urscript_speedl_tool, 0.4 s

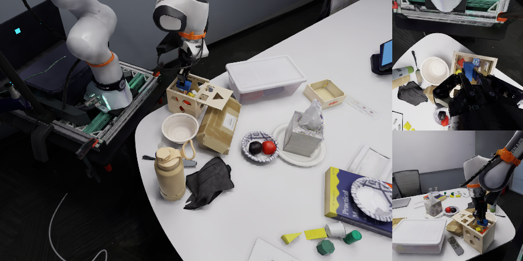R -52 670 791, -17 98 -2, 31 7 95, 28. Camera 834, 0 79 62, 100 0 0

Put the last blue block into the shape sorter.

speedl(in_tool([-0.004, 0.000, 0.089, 0.05, 0.09, 0.13]), a=5)
rq_move(255)
